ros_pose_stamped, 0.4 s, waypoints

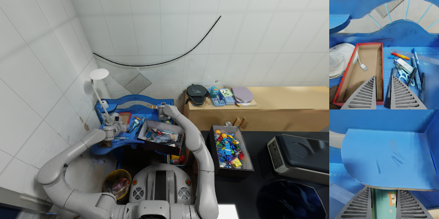R 749 -39 64, 55 -2 -84, 3 -100 5, 58. L 651 304 79, 71 -3 -71, -2 -100 1, 33. Camera -73 -59 1041, 69 2 -73, 0 -100 -2
right_pose: {position: {x: 0.7494, y: -0.0386, z: 0.0636}, orientation: {x: 0.958, y: 0.021, z: 0.285, w: 0.017}}
right_gripper: {position: 0.0578}
left_pose: {position: {x: 0.6505, y: 0.3037, z: 0.0794}, orientation: {x: 0.923, y: -0.009, z: 0.384, w: 0.010}}
left_gripper: {position: 0.0335}

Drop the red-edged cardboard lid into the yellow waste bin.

right_pose: {position: {x: 0.7495, y: -0.0386, z: 0.0636}, orientation: {x: 0.958, y: 0.022, z: 0.285, w: 0.017}}
right_gripper: {position: 0.0593}
left_pose: {position: {x: 0.6650, y: 0.3040, z: 0.0456}, orientation: {x: 0.924, y: -0.009, z: 0.383, w: 0.008}}
